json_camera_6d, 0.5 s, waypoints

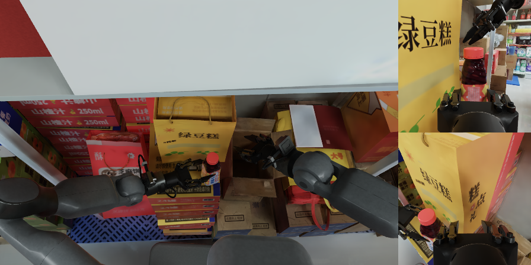R 137 33 1110, -50 -20 84, 72 -63 28, 52. L 37 123 1175, 90 -22 37, 37 84 -40, 54. Camera 1077, 2 -43 -90
{"right": {"position": [0.137, 0.033, 1.110], "rotation": [-0.472, -0.751, -0.462, 0.724, -0.629, 0.282], "gripper": 0.052}, "left": {"position": [0.037, 0.123, 1.175], "rotation": [0.220, -0.495, -0.840, 0.371, 0.839, -0.398], "gripper": 0.054}}

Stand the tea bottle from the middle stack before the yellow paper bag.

{"right": {"position": [0.137, 0.032, 1.110], "rotation": [-0.469, -0.761, -0.449, 0.729, -0.620, 0.290], "gripper": 0.052}, "left": {"position": [0.036, 0.124, 1.180], "rotation": [0.220, -0.494, -0.841, 0.371, 0.840, -0.397], "gripper": 0.089}}
